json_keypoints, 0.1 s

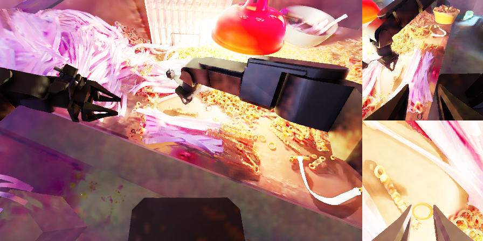R 633 0 39, 5 8 -100, 80 -60 -1, 29. L 471 202 226, 0 -94 -34, -100 0 -1, 41. Base. Camera 219 27 578, 50 0 -86, -1 -100 0
{"right": {"points": [626.4, -9.8, 158.7, 612.9, 14.8, 39.5, 652.1, -14.5, 39.0]}, "left": {"points": [470.5, 315.3, 266.2, 440.0, 202.3, 225.8, 501.1, 202.1, 226.2]}, "base": [0.0, 0.0, 0.000]}

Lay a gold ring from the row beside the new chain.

{"right": {"points": [628.2, -9.8, 136.9, 620.9, 8.2, 17.5, 645.1, -10.0, 17.2]}, "left": {"points": [470.5, 315.3, 266.1, 439.7, 202.3, 225.6, 501.4, 202.1, 226.1]}}
